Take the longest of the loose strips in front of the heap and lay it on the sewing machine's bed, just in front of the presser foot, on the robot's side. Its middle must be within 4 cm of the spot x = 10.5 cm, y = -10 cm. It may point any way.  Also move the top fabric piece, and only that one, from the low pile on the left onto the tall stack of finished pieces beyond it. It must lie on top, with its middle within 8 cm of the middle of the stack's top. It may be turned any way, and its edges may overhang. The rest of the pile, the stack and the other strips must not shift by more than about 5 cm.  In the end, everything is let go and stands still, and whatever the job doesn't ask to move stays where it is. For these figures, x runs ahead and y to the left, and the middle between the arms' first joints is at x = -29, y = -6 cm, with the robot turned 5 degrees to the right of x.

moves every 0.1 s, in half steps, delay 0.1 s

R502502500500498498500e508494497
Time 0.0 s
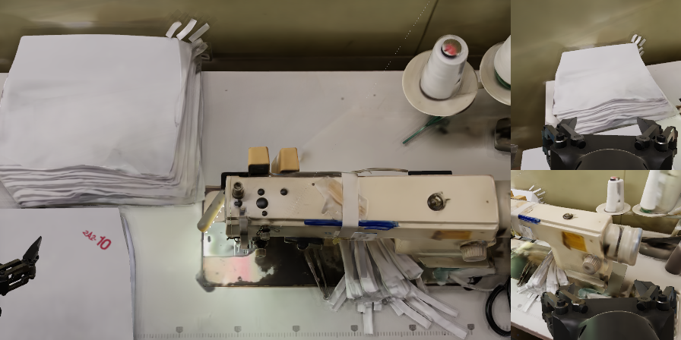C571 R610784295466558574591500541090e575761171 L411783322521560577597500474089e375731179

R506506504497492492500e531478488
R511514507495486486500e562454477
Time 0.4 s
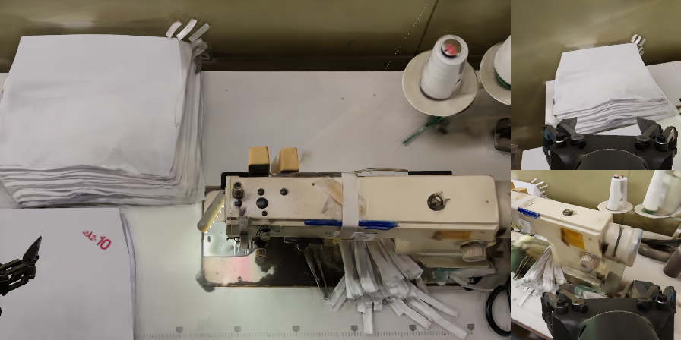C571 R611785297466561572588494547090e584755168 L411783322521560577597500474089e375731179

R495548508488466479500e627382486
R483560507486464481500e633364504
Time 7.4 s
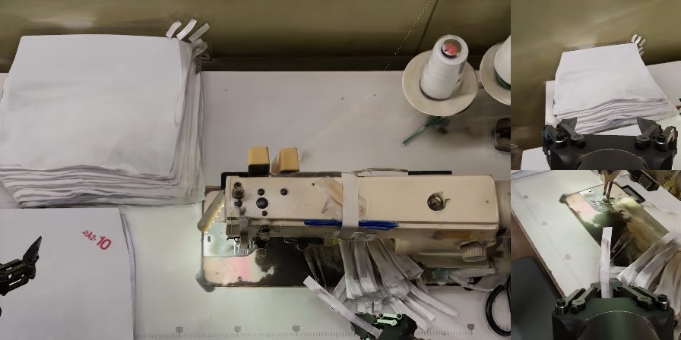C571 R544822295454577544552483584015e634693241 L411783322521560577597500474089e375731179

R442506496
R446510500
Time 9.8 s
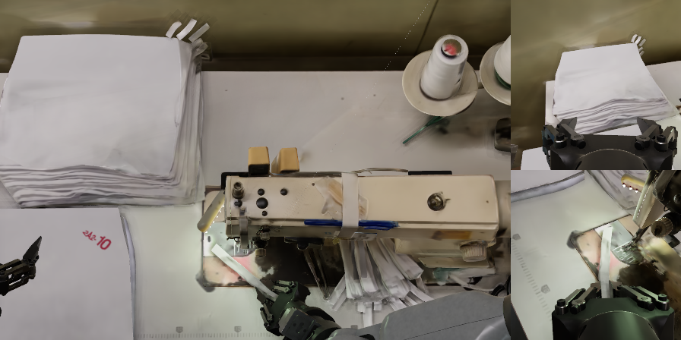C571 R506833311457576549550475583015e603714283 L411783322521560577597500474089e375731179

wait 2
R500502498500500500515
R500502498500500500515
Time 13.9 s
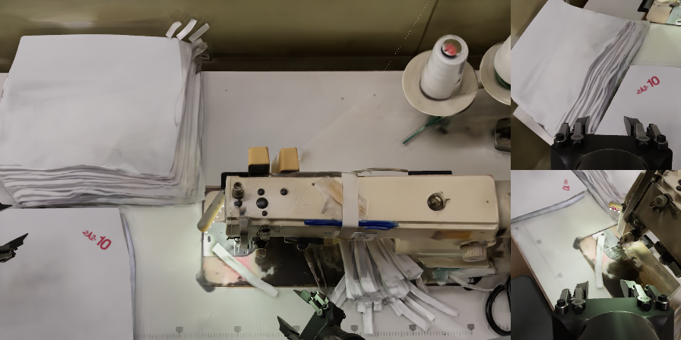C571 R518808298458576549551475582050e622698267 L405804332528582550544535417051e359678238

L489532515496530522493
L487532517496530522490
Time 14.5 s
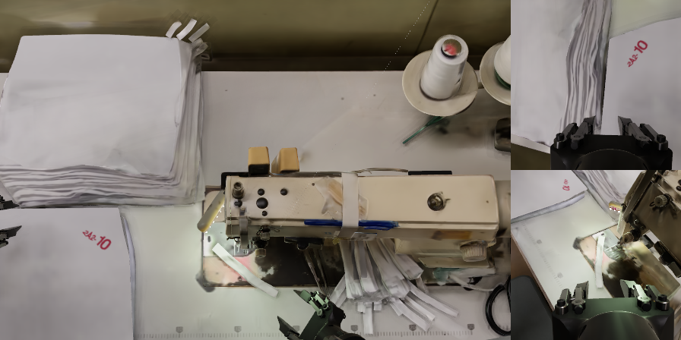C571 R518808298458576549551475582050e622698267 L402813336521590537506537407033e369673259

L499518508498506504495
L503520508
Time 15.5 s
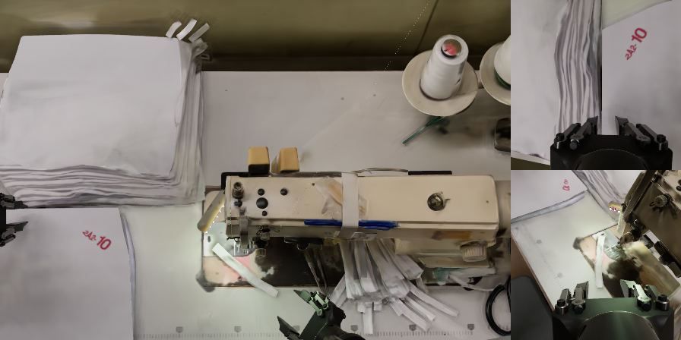C571 R518808298458576549551475582050e622698267 L402822339519592535500536407027e374677268

L504500504
L504500502
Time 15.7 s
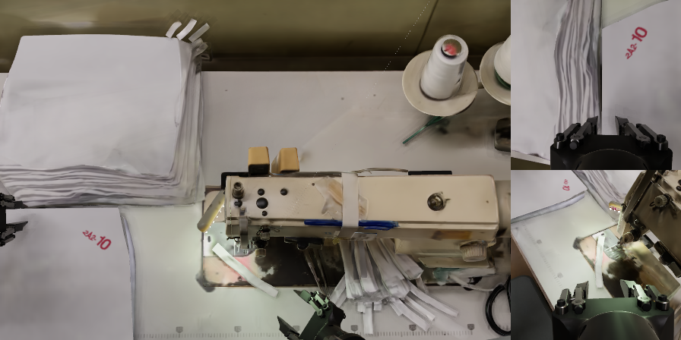C571 R518808298458576549551475582050e622698267 L403822340519592535500536407027e374678268

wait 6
L505512508
L509524515
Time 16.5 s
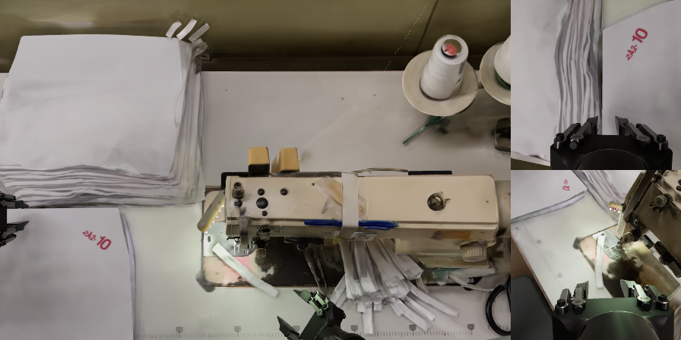C571 R518808298458576549551475582050e622698267 L403822340520592535500536407027e374678269

L509528513
L503524510
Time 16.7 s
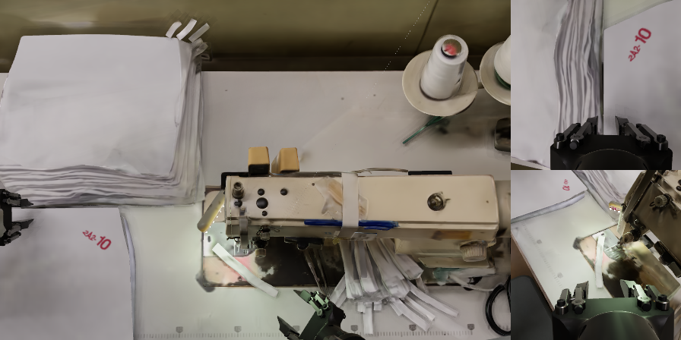C571 R518808298458576549551475582050e622698267 L404825342520592535500536407027e376680271

L500518506
L500514506
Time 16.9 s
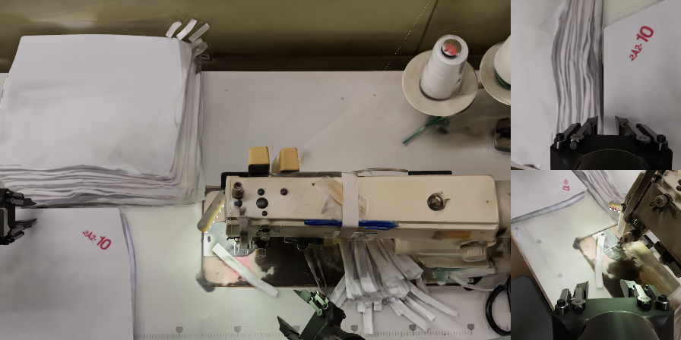C571 R518808298458576549551475582050e622698267 L405827343520592535500536407027e377682273

L500510502
L500506498
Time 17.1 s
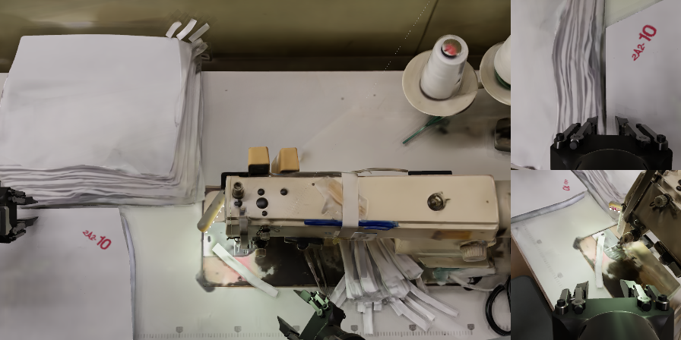C571 R518808298458576549551475582050e622698267 L405828344520591535500536407027e377682274

L500504498500500502474
L500504496500500502474
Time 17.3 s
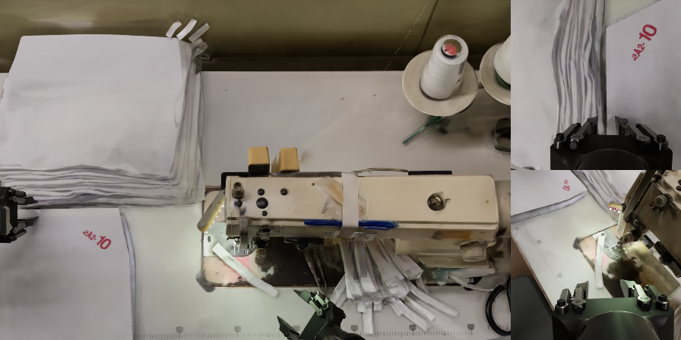C571 R518808298458576549551475582050e622698267 L405828344520591536500536407021e377683274

L498504496498500502485
L496502496500500500493
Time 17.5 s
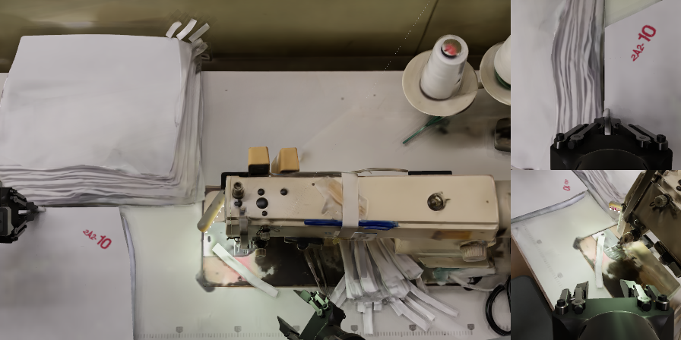C571 R518808298458576549551475582050e622698267 L405828343520591535500536407009e377683274

L496502498500500500493
L498502498500500500493
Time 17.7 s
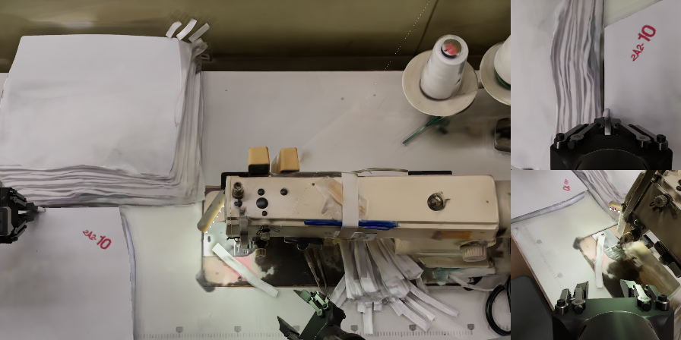C571 R518808298458576549551475582050e622698267 L405828343520591536500536407009e377683274

L500488498
L500476500
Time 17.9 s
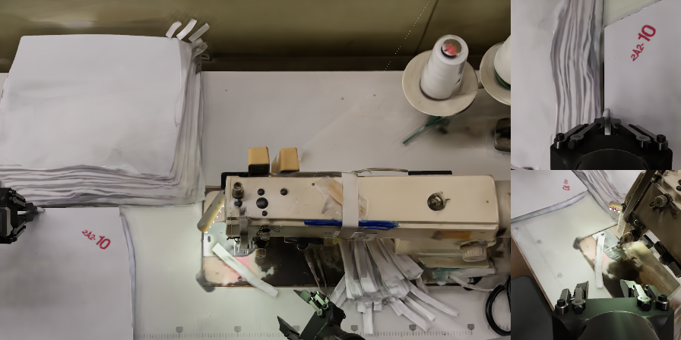C571 R518808298458576549551475582050e622698267 L405828343520591535500536407009e377682274

L498448502
L498426502
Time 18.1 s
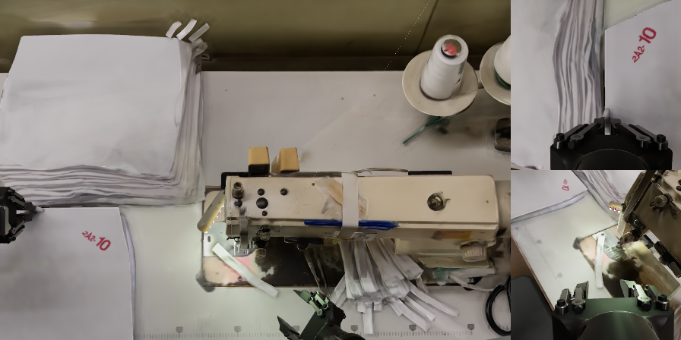C571 R518808298458576549551475582050e622698267 L405825343520592535500536407009e376680272

L500448504
L502482504
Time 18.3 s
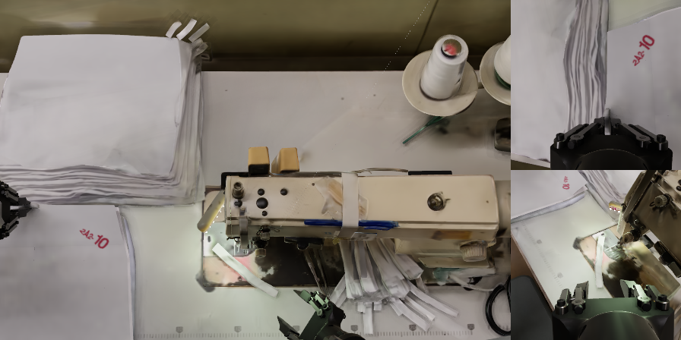C571 R518808298458576549551475582050e622698267 L405818343520591535500536407009e375676269

hold
hold
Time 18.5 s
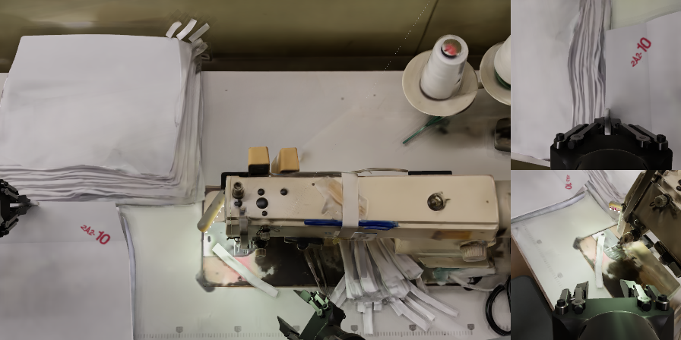C571 R518808298458576549551475582050e622698267 L405817343520591535500536407009e375675269

hold
L506458506
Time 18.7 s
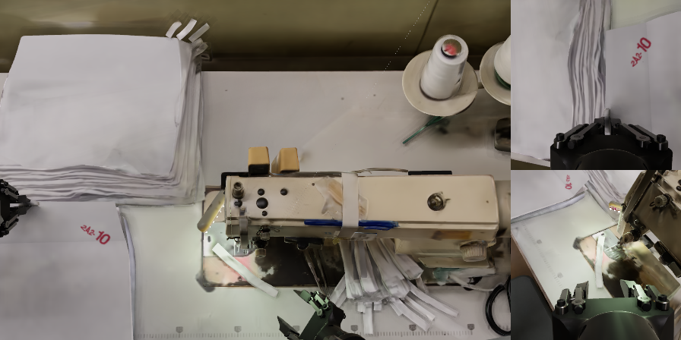C571 R518808298458576549551475582050e622698267 L405817343520591535500536407009e375675269

L517416511
L529402538508500499493
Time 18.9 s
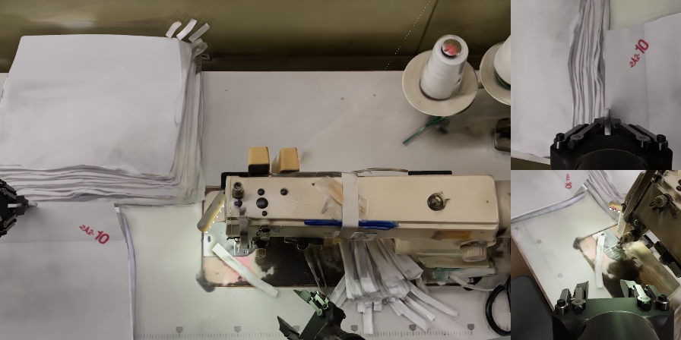C571 R518808298458576549551475582050e622698267 L405813343519592534500535406009e374673267

L532414550512500499493
L530438556514500501493
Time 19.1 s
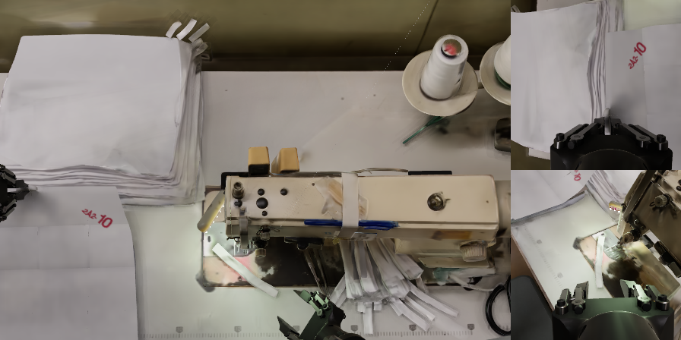C571 R518808298458576549551475582050e622698267 L408803347519591537500538408009e374668265

L531452564518500501493
L529464560516500499493
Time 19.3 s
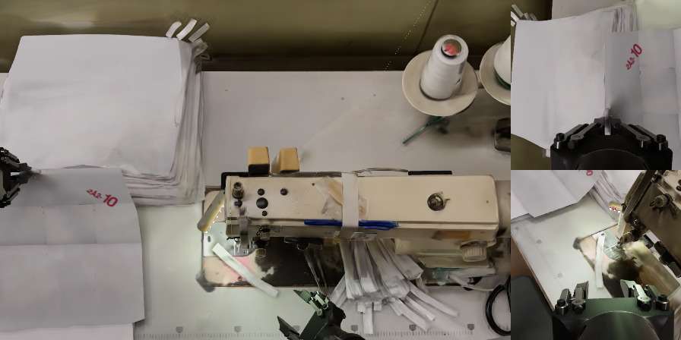C571 R518808298458576549551475582050e622698267 L411797353519589542500543410009e375666265

L527472560516500499493
L523476568516500501493
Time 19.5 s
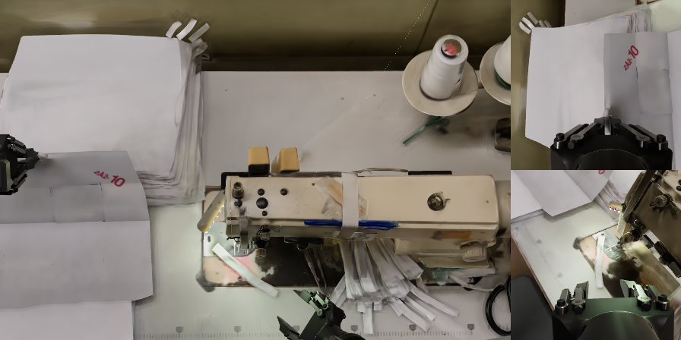C571 R518808298458576549551475582050e622698267 L414794359519586547500548412009e376666266

L523480562514500501493
L523484566514500501493
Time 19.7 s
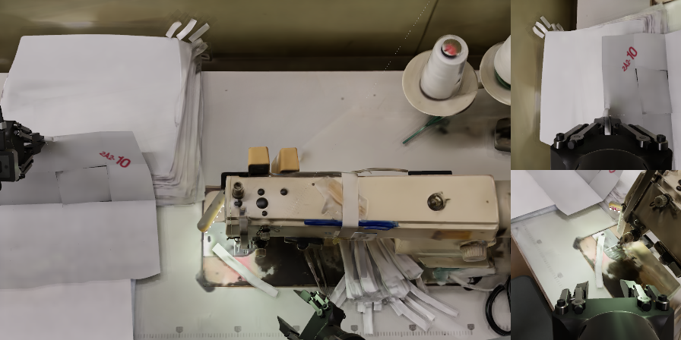C571 R518808298458576549551475582050e622698267 L416792365519584552500553415009e377667269

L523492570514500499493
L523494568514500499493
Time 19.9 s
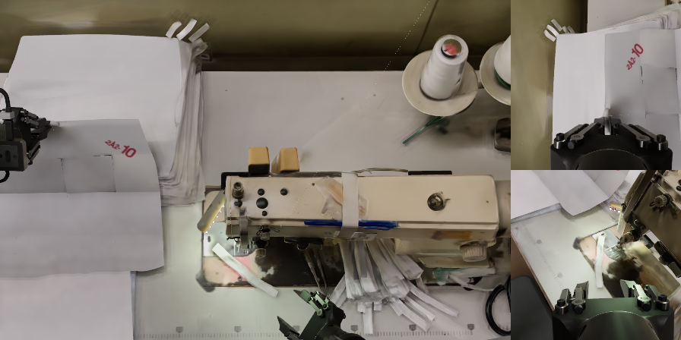C571 R518808298458576549551475582050e622698267 L418791372519581556499557418005e380668272

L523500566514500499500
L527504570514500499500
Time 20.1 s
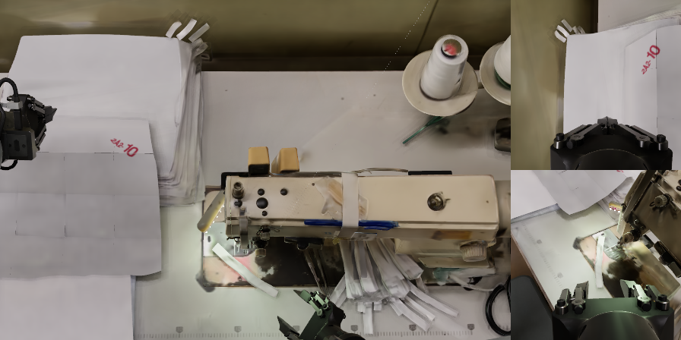C571 R518808298458576549551475582050e622698267 L420791378518578560500561420000e382670276

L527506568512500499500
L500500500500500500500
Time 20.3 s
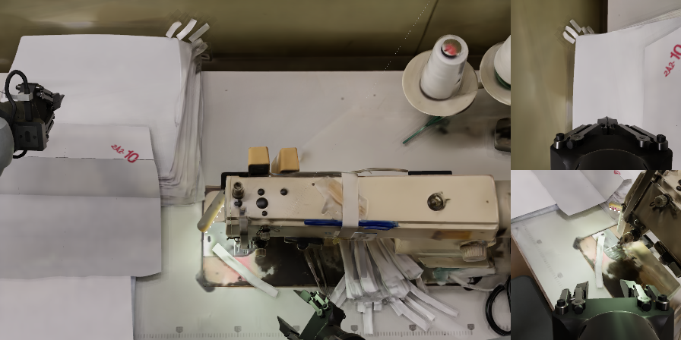C571 R518808298458576549551475582050e622698267 L422792385518576563500564423000e385672279

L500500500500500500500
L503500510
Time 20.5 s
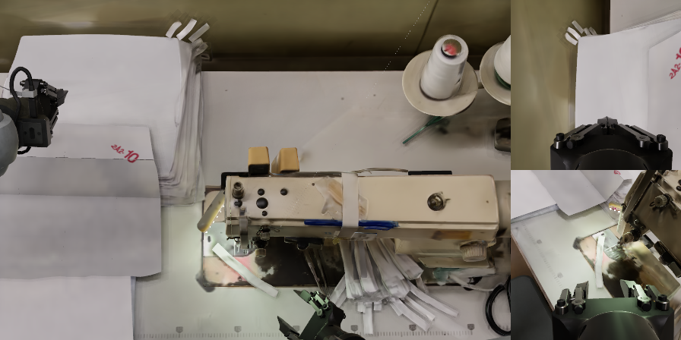C571 R518808298458576549551475582050e622698267 L422792385518576563500564423000e386673280

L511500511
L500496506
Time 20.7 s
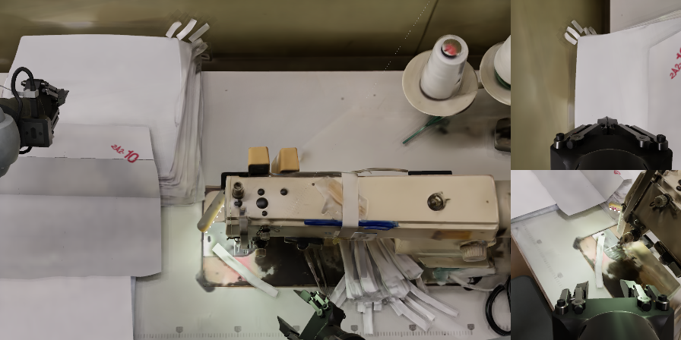C571 R518808298458576549551475582050e622698267 L423793386518575563499564423000e386673280

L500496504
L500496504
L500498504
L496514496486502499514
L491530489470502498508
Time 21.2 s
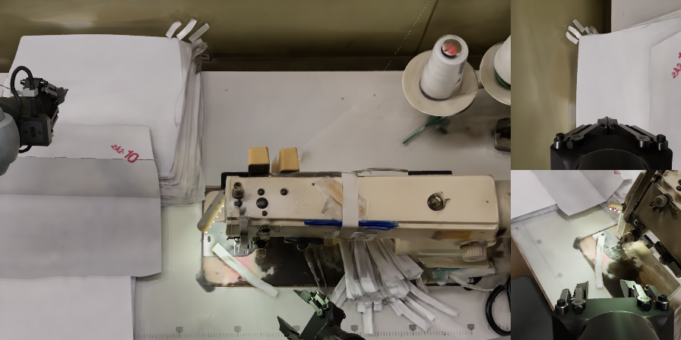C571 R518808298458576549551475582050e622698267 L423793386518577562499563422001e387673281

L487532491466502499511
L483532493468504500505
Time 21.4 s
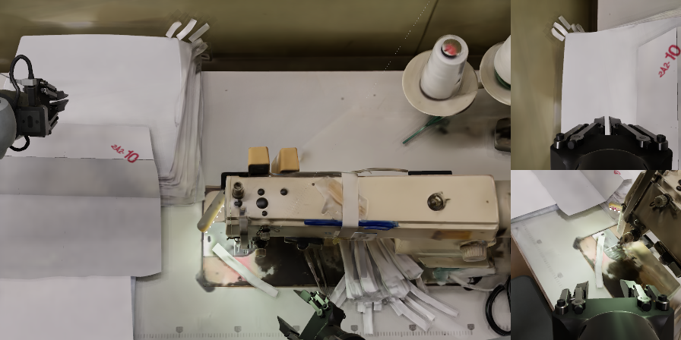C571 R518808298458576549551475582050e622698267 L422797384519584551499552415009e389674283

L484532495470504500510
L486526497476502500508
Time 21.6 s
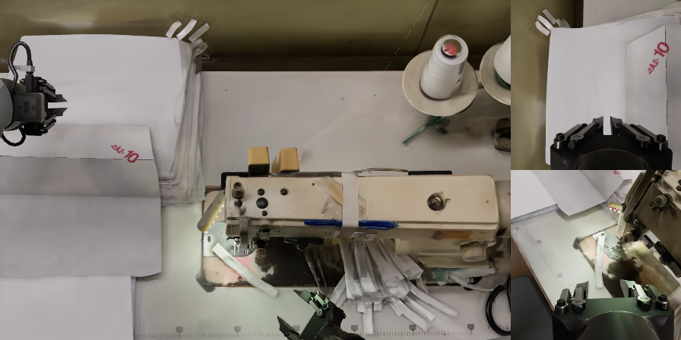C571 R518808298458576549551475582050e622698267 L421801382520590540498541409013e392675286

L490520501480502500505
L494510502490500499500
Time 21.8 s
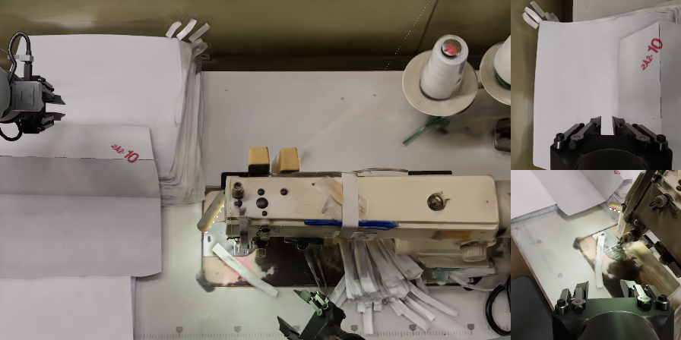C571 R518808298458576549551475582050e622698267 L419804381520593532497533406019e395678289

L496508504492500501507
L496510496488502499507
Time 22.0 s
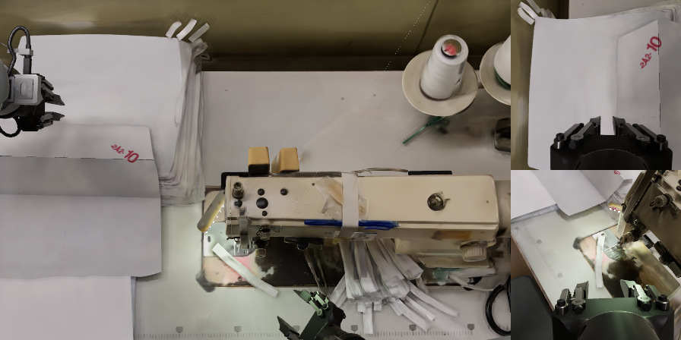C571 R518808298458576549551475582050e622698267 L419805381520594528498529404020e397680290

L500512498488504499505
L494512498490502499500
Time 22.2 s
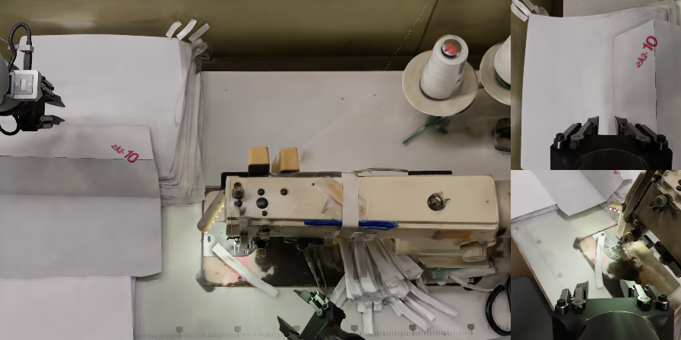C571 R518808298458576549551475582050e622698267 L418806380520595523497524403025e399682292

L498512498490502499500
L496510498490500501500
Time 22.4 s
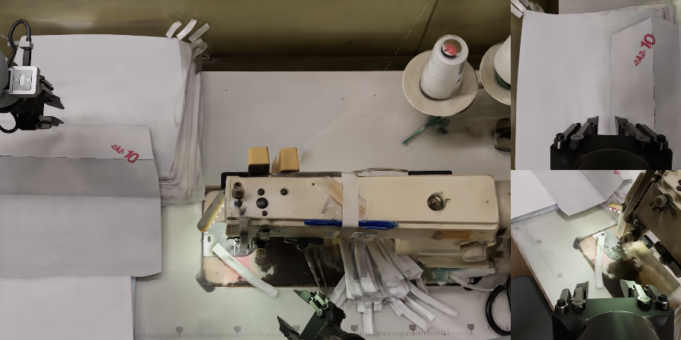C571 R518808298458576549551475582050e622698267 L418808380521596519497520402026e400684293

L500504502
hold
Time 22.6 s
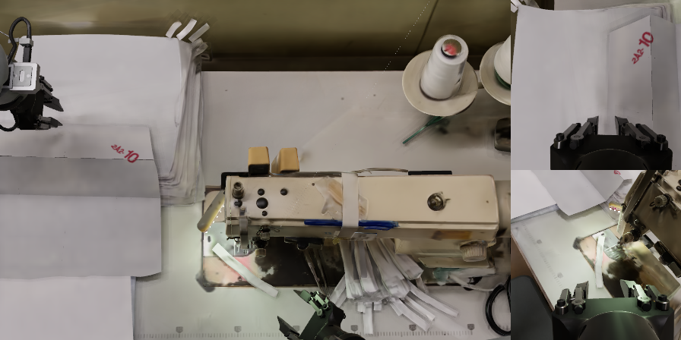C571 R518808298458576549551475582050e622698267 L417808380520597516497517402026e402686294

hold
hold
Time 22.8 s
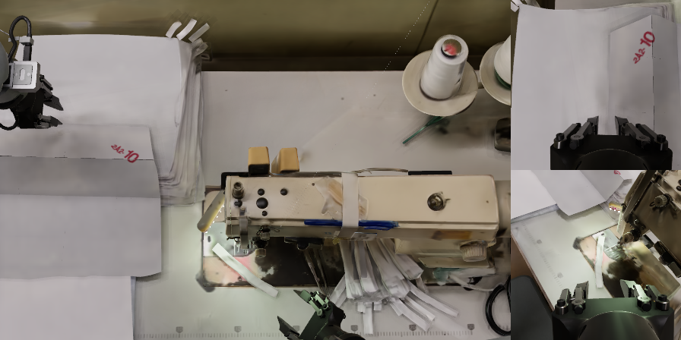C571 R518808298458576549551475582050e622698267 L417808380520597516497517402026e402686294

hold
L506514496500502498500
L509530489498504498500
L507534491
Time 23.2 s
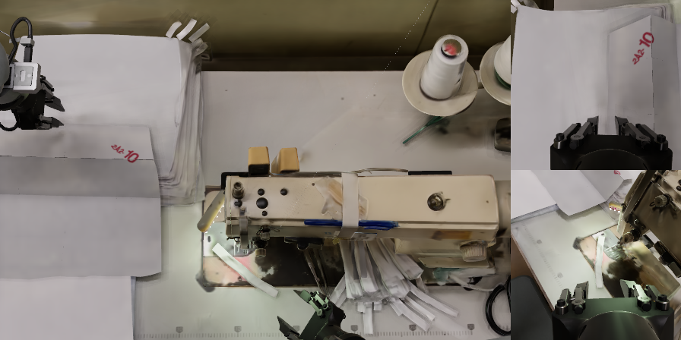C571 R518808298458576549551475582050e622698267 L418810379521597516496517401026e402687294

L506528502
L504518506
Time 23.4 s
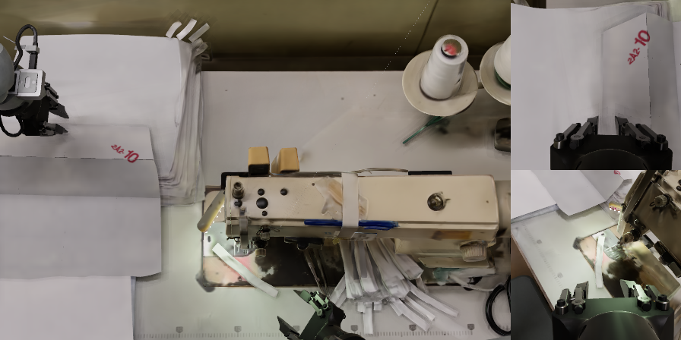C571 R518808298458576549551475582050e622698267 L419814378521597514495516401026e404690295

L502512504
L500506502
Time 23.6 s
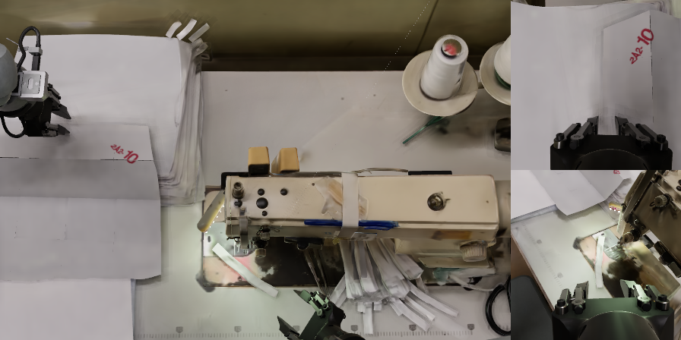C571 R518808298458576549551475582050e622698267 L419815379521597515495516401026e404691295

L500504502
L502504500500500500474
